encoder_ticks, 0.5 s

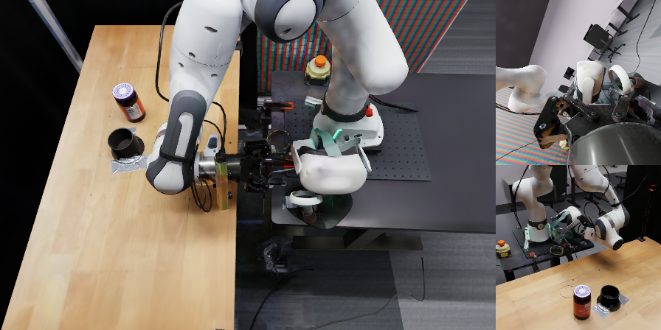R joints 19 36 9 -118 23 70 74, 169 227 163, -100 -9 -2, -2 50 -87, 88. Camera 237 600 904, 3 -45 -89, -100 -6 -1
2268,2460,2149,701,2307,2843,2888,88

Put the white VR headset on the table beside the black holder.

2267,2475,2153,714,2333,2844,2897,88
